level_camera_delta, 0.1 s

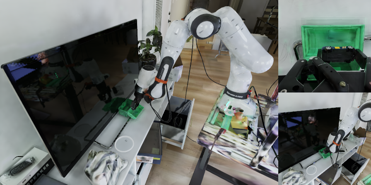R -30 718 886, -25 96 12, -47 -1 -88, 67. Camera 1301, 0 56 83, 100 0 0

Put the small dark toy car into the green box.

R475470518499500493459
